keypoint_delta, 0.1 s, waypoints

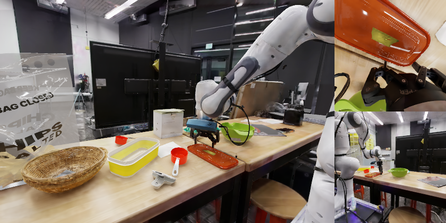R 206 321 769, 10 98 15, -87 1 50, 88. Camera 323, 1 18 98, 100 -3 0

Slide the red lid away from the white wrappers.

R505495470501501494499499506
